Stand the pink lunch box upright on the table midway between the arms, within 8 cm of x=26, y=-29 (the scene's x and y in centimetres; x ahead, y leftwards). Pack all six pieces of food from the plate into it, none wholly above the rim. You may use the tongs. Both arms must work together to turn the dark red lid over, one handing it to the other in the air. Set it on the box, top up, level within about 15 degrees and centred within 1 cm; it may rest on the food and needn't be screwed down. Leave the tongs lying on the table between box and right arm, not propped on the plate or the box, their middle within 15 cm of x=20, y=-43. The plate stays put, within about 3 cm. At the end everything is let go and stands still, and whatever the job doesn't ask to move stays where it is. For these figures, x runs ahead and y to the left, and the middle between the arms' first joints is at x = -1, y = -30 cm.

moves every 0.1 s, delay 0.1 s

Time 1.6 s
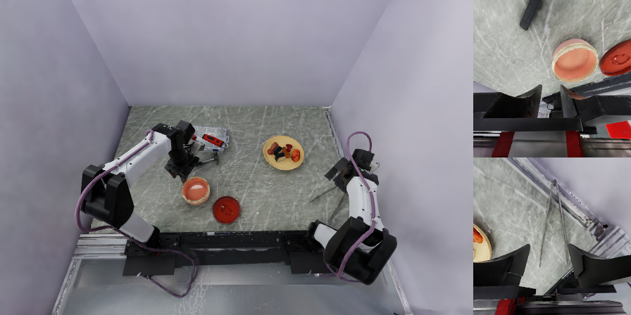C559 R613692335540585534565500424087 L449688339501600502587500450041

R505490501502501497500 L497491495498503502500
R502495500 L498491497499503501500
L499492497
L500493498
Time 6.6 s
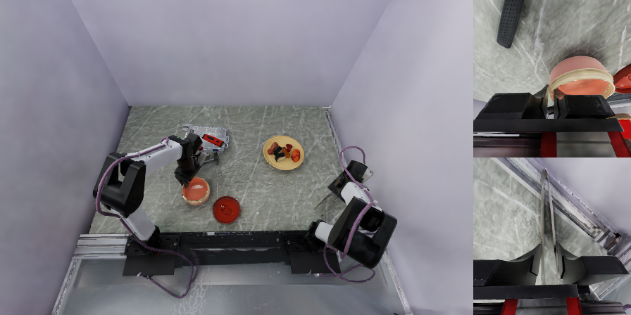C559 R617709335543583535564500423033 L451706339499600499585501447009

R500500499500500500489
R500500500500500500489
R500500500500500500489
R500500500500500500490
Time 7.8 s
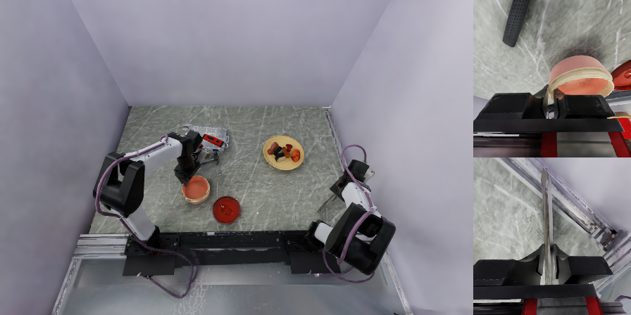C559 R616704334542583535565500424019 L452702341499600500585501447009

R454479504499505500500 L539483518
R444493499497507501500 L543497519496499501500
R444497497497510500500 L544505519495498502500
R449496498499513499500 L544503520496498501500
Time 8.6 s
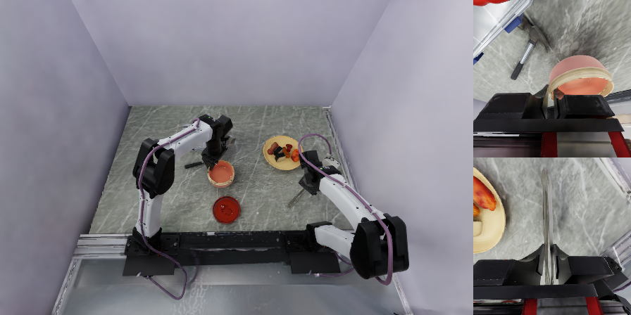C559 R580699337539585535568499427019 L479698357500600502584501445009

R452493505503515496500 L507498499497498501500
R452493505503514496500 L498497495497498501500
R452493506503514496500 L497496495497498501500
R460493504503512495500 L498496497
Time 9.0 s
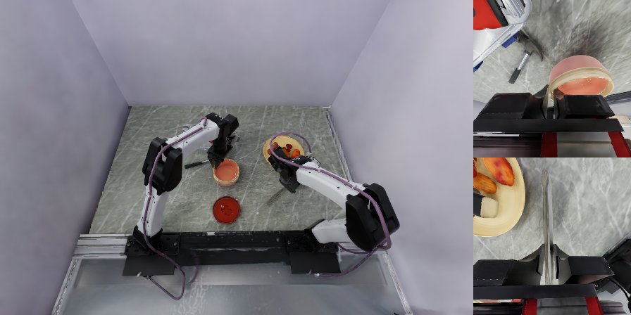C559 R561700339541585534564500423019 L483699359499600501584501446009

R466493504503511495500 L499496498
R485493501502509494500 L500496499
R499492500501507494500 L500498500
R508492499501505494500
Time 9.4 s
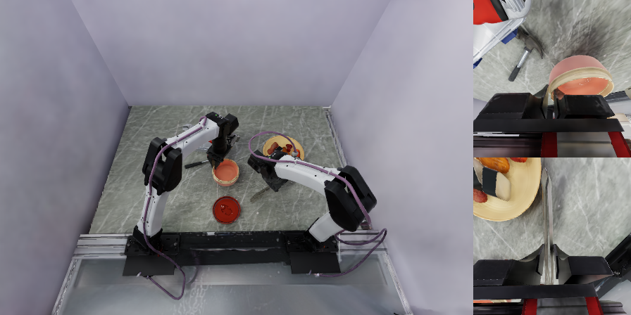C559 R548700340542585532559502419019 L482698358498600500585501447009

R510492499500503494500
R509492501500502494500
R508492501500501494500
R508493501500501494500
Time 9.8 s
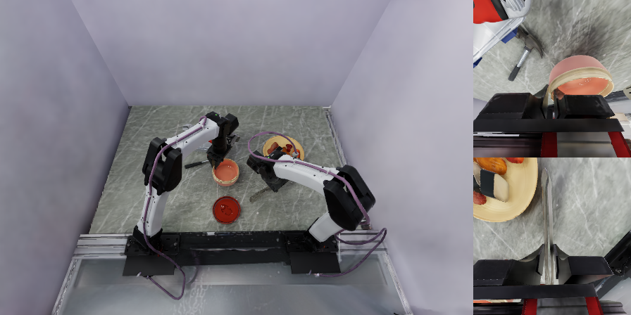C559 R548700340544584531556501417019 L482697358499600500585501447009

R507496500500501495500
R505499499499500496500
R503501499
hold
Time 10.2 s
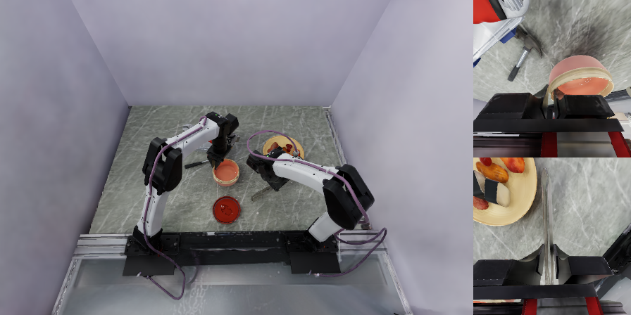C559 R550698340548582531556499417019 L482698358499600499585501447009

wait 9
R499508501 L500507500
R498517501 L500515500
R499523500 L500520500
R501528498 L499524499
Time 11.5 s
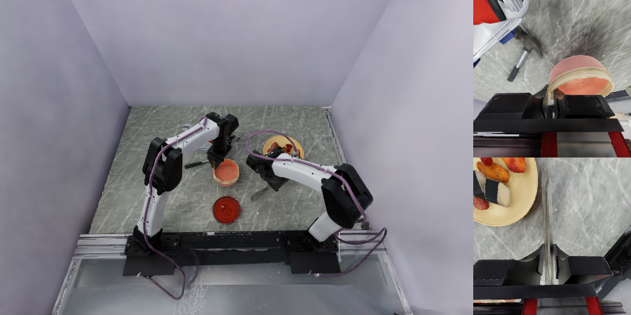C559 R549699341548582532556500417019 L483699358499600499585501447009

R503527495 L500522499
R503524496 L500520500
R502517496 L500514500
R503512496 L499510500
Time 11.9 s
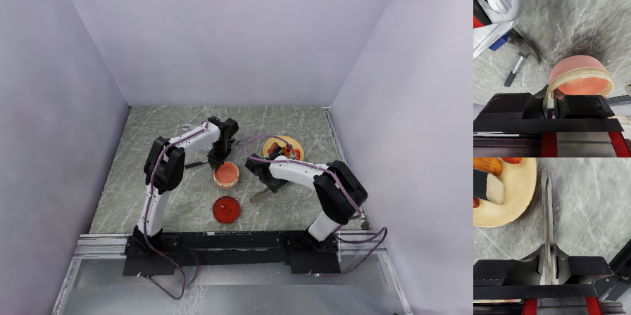C559 R549705341548582532556500417019 L482704358499600499585501447009

R503509495499500500540 L499507499500500500522
R504508494499500500540 L499506498500500500522
R505508493498500499540 L498505497500500501518
R505507493498500499520 L498505497
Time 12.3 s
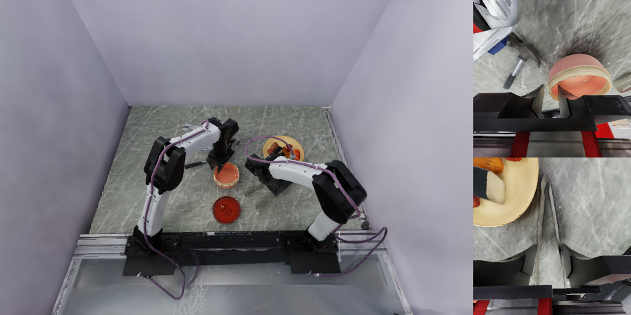C559 R549706342547582533556501417058 L483705358499600499585500447030

R504506494498500499516 L497503498
R502504496499500500507 L498501500
R501502498
L499499501
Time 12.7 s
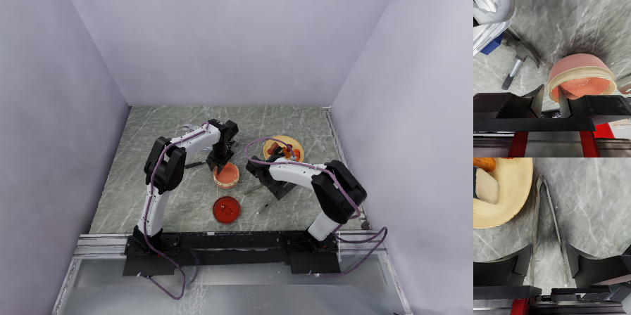C559 R550708340548582532556499417076 L482706357499600498585500447030

L499498502
R500486499 L499486501
R500473499 L499473501
R502455505499495502500 L500459495
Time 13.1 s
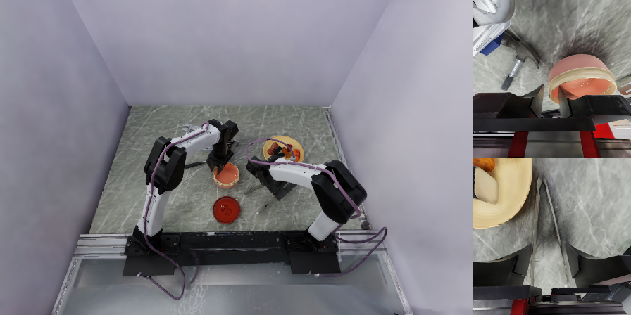C559 R550708340548582532556499417076 L482706357499600498585500447030

R503439512499490504500 L500447491
R511443532498481508494 L498456469
R519455546496473509494 L496466450
R525474558494467510489 L496478435
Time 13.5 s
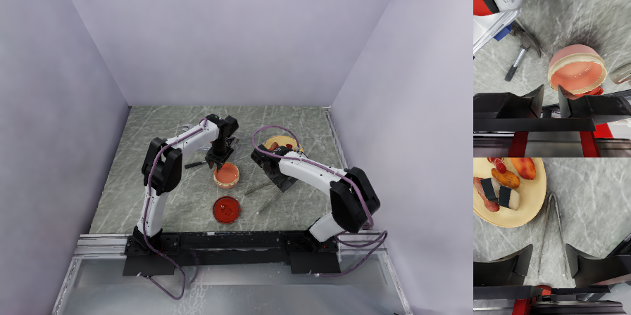C559 R552694346542584535561502421073 L482698354498600499585501448030

R520484570494461511489 L498488432
R514488579496457514489 L500495439
R510491585497455514489 L501499443503499497500
R510495584497456514489 L503499453503498497500
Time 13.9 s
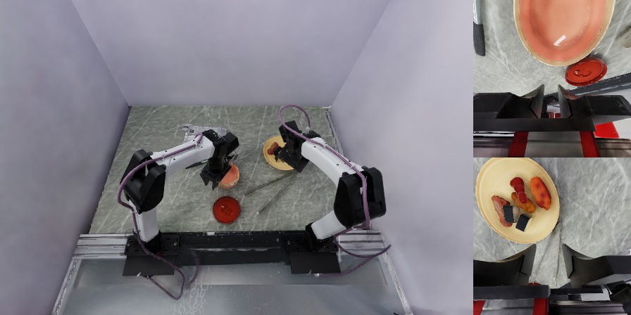C559 R565691362525591533578501438058 L479695332496600497584502446030

R510496581498457514489 L504498461503498497500
R506494568500462512489 L506496479503497497500
R503493555501467511492 L505497491502497497500
R497492530501476508500 L504497499501498498500
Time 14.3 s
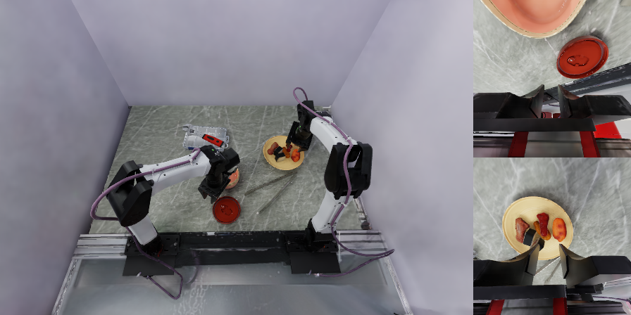C559 R572693386503595532594508468041 L479695319497600499584502446030

R493491515501484506500 L503497500
R492491506501491504500 L502497500
R493490506502494504500 L501497500
R495490509503496503500 L501497500
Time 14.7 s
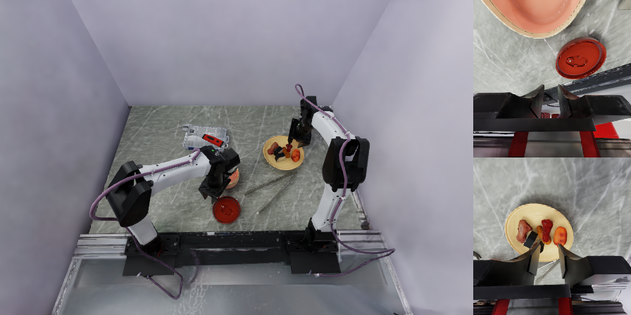C559 R572694388497596529597510479041 L479695320497600499585502447030

R495490510504497503500 L501497500
R496492510504498503500 L501497500
R497496506502499502500 L501498500
R499499504 L501498500
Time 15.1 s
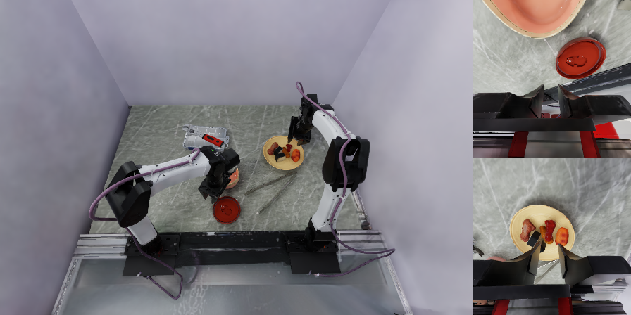C559 R571691389494595531597513482041 L479695320497600500585502447030

R500500503
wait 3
L506509502
L510518504
R502511505501502500500 L514527505
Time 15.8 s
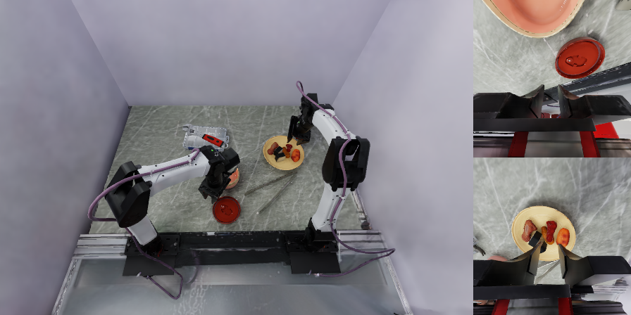C559 R570691390492595532597514482041 L480695320498600500585501447030

R502523509 L515536505
R501536514 L511539502
R500546514 L506538500
R499545510 L502535499
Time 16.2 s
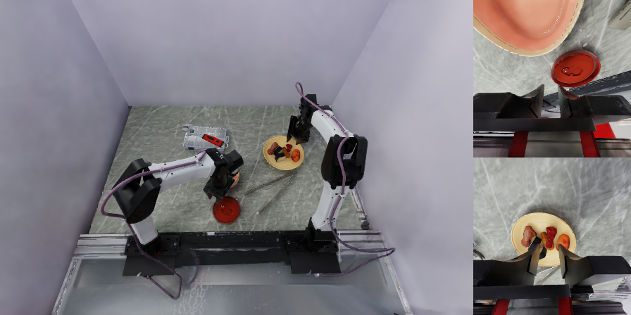C559 R571696394493594533597514482041 L484701322500600501585501447030

R498538508 L501533499
R498522505 L500527498
R498510503 L500521498
R498505499 L499515498
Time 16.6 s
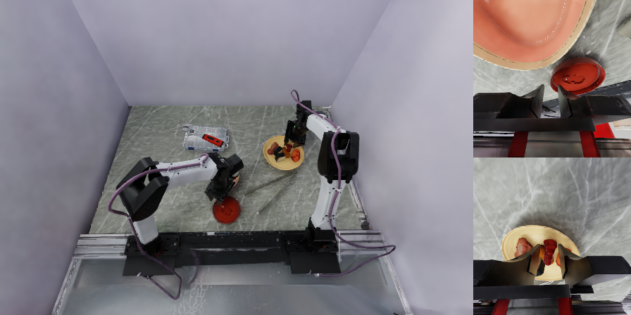C559 R571706396493594532597514482041 L484707322500600501585501447030

R498505497 L499513497
R498505495499502500495 L497513496498500503495
R498505495498502500495 L497513496498500503495
R498505495498502500490 L496512496498500503490
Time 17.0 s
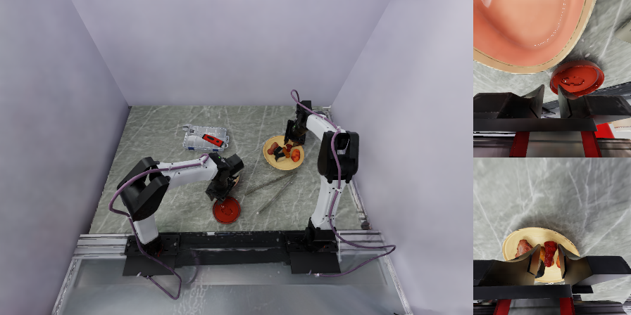C559 R571706397493594533597514482038 L485708322500600501585500447028

R499503496499502500490 L497507497499500502490
R499502497499501500490 L499502499500500501490
R500502497499501500490 L500499500500500500491
R500502497499500500495 L500499500500500500492
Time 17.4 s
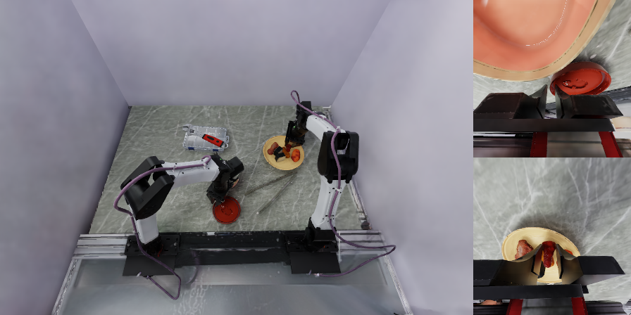C559 R571707397493594533597515480030 L484711321498600500585501447015

R500502497499500500495 L500499501500500500494
R500502497499500500495 L500499501500500500495
R500502497499500500505 L500499501500500500495
R500502497
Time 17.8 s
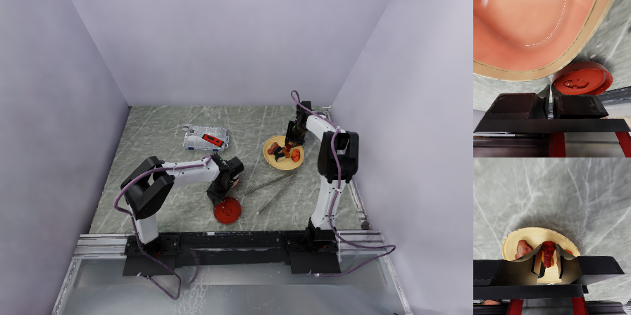C559 R571707397493594533597515480030 L484711321498600500585501447004

R500502497
R500502497
R500487497 L500486499500500500505
R499472496 L499472497
R490453492499499501500 L499456496
R481435488500499503500 L499442496
R459434482503498505500 L489436497507502494500
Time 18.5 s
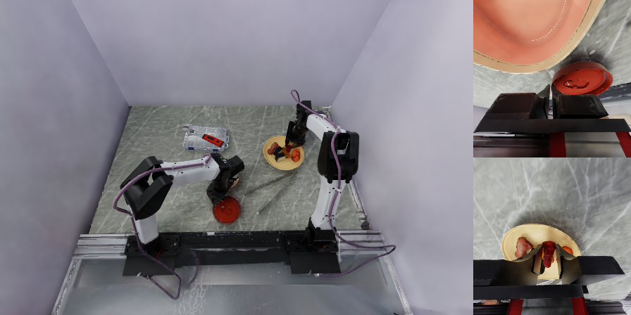C559 R570705395493595530597514479030 L484706321497600498585502447003

R440439473505498506500 L477437498511503490500
R426453464505498507500 L457446502518506485500
R421470457503499508500 L444455506523508482500
R424482456502501507500 L436465513526510481500
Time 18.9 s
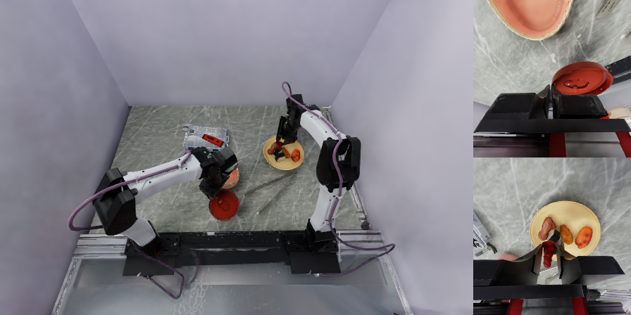C559 R552691388487594532597519483030 L478689320510599509584497445003

R427485462503502508500 L441467520530511479500
R427483468505503508500 L448467524532514478500
R426481471507503508500 L451468523533516477500
R426482472507504509500 L454467522533518477500
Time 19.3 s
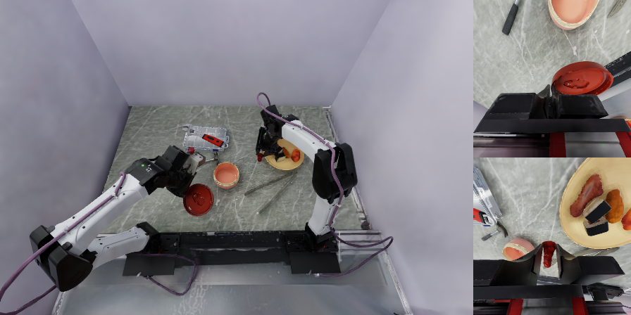C559 R526692371480594529596524486030 L453678324531587537582495444004

R426484471507504509500 L457467520534521478500
R428486472506505509500 L470470517530523481500
R428486473507505509500 L482475512527525484500
R439487479506505508500 L502483505519525489500
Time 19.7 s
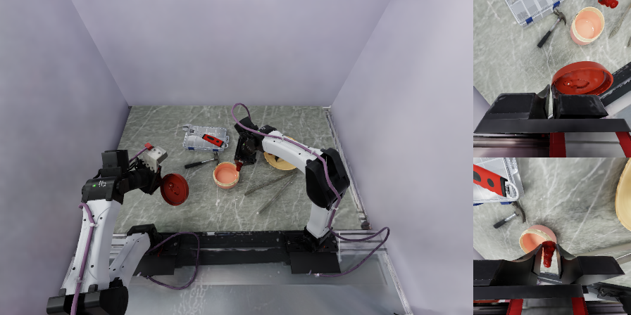C559 R505691360475592530595530488030 L436671329542570557582497443004

R449489486505505507500 L513485502514521492500
R469490499504505505500 L516485501512516495500
R483490510504505503500 L513486501509511496500
R491488514505504503500 L510487501508507497500
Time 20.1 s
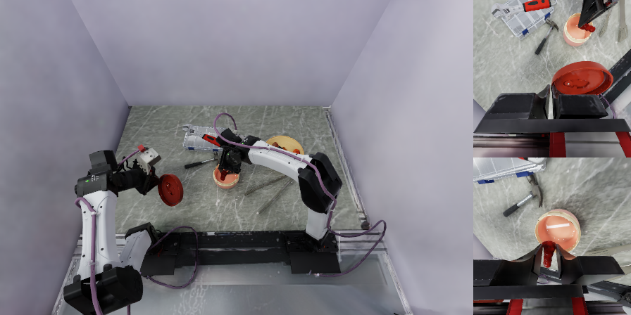C559 R492692351472591531593534488030 L436671330555563555573496432004

R493486514505503503500 L508488502507505497500
R494487512505502502500 L506489502506503497500
R494487511505501502500 L504491502504502498500
R495488510504501502500 L502494502
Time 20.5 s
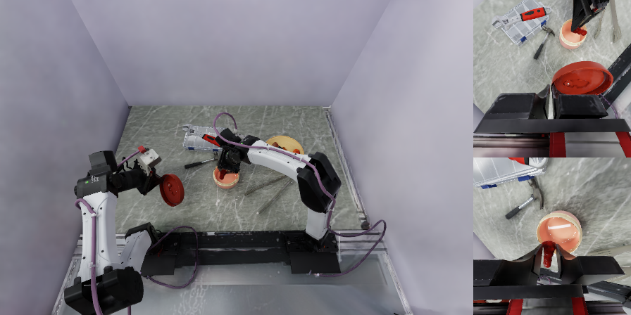C559 R491691353471590533593535486030 L438669330559559555569498428004

R496493507503500501500 L500497501
R499497503
L499502500
hold
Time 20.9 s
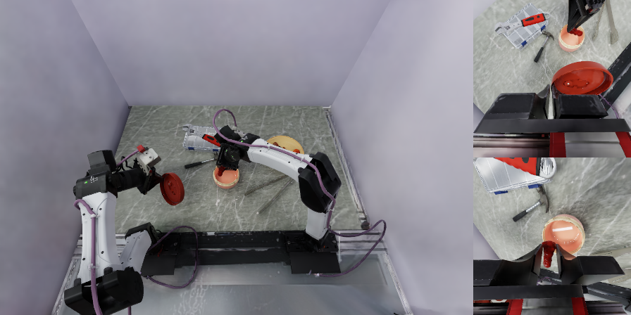C559 R489688355470588536592537486030 L438667330560557556568499427004

L499502500
L498502500
L498502500
hold
R500503506501500507500
R499506512502500514500
R500506510501500513500
R500502504501499510500
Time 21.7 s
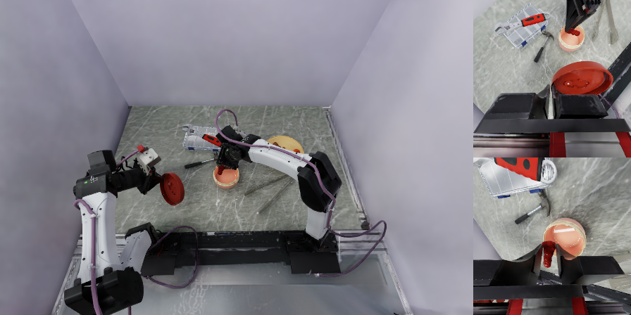C559 R491693358467587537590541484030 L438667330560557556568499427004

R491502500502497508500
R487513497502497506500
R489530494501497504500
R489542493499497502500
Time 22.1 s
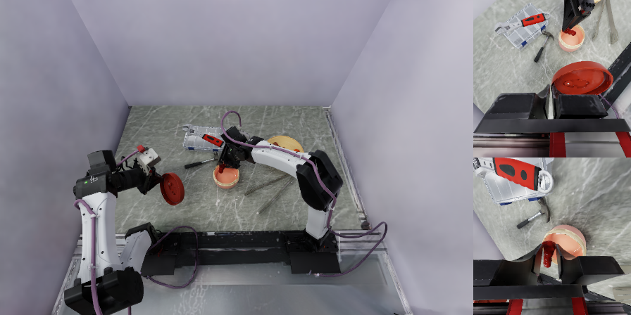C559 R490693360463584540587546485030 L438667330560557556568499427004

R491544492498497501500
R493537493498497501500
R495521493499498503500
R495508494500498503500
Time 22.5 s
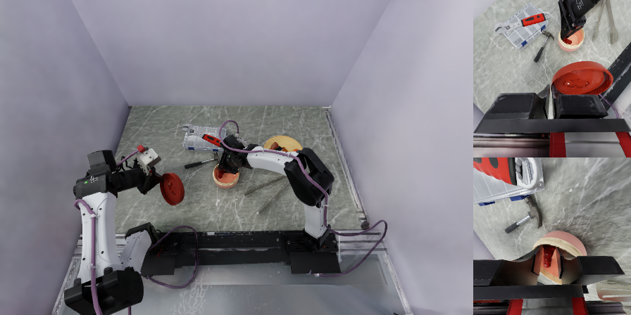C559 R488705360463584539588546485030 L438667330560557556568499427004

R497506492
R498506491
R499506491498498501514
R499506491498498501507
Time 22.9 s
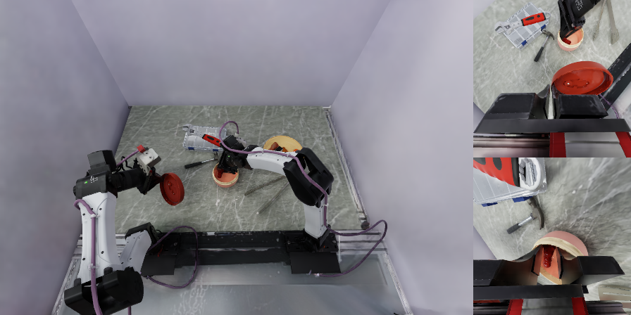C559 R487705361462583540587547486031 L438667330560558556568499427004

R499506491498498501505
R503507492
R503505494
R503504494
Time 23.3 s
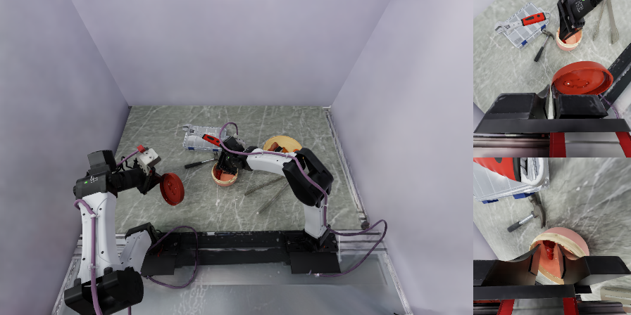C559 R486706360459582539586549487037 L438667330560558556568499427004

R504504495
R504488496
R504472498
R509452500498503496500
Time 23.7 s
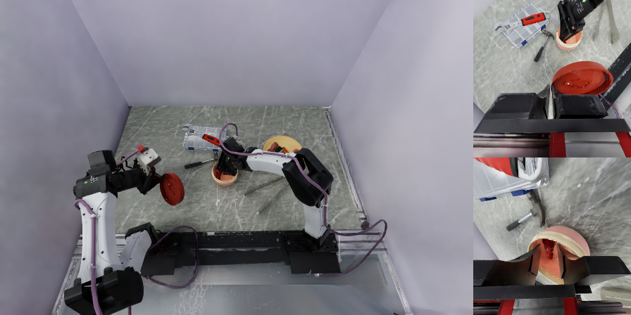C559 R487706359459583538587548487037 L438667330560558556568499427004

R511432504499506495500
R530427516501511492505
R550433525501516489505
R576454530499519485500
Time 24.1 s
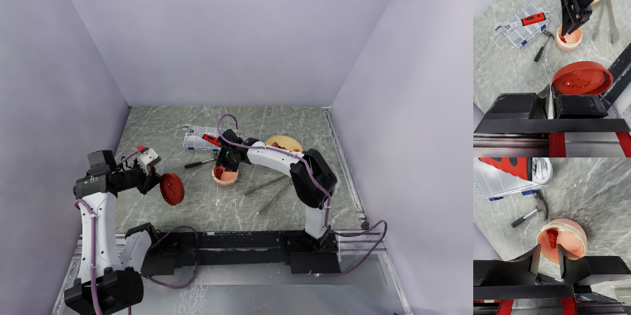C559 R489695359465587536589543483039 L438667330560558556568499427004

R591473534496521482500
R595483532495520482500
R591484530496518482500
R587487531496515483500
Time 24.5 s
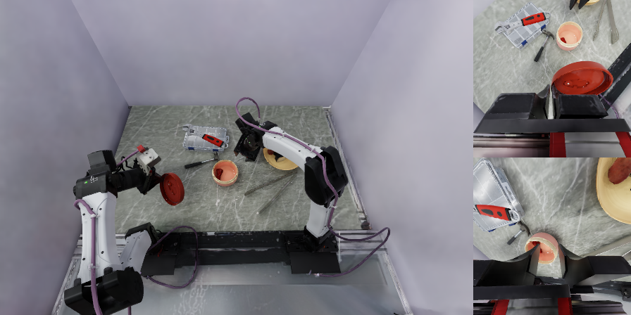C559 R514690369487593535588527461041 L438667330560558556568499427004

R586492532496514483500
R585500532494514483500
R586509530492514482500
R573510524492511484500
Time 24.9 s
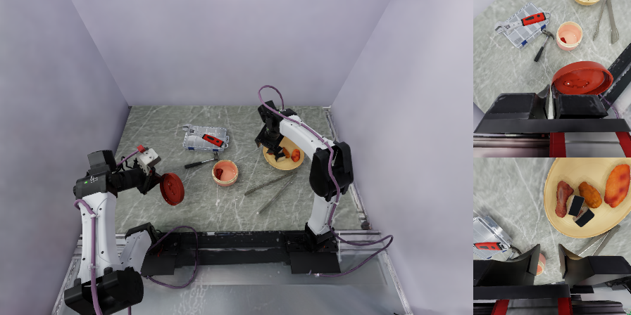C559 R538689380504595531582514445041 L438667330560558556568499427004

R561505519493508486500
R537497511496504490500
R521492506499501493500
R510491502500499495500
